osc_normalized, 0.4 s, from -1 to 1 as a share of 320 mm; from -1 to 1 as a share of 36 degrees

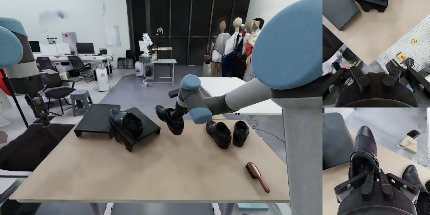R 626 -97 155, 52 8 -85, 40 -90 16, 9. L 331 410 311, -1 0 -100, -67 -75 1, 85. Camera -120 2 583, 90 0 -45, 0 -100 0

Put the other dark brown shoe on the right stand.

[0.131, 0.393, 0.043, 0.031, -0.149, 0.416, 0.99, 0.000, 0.000, 0.000, 0.000, 0.000, 0.000, -1.00]
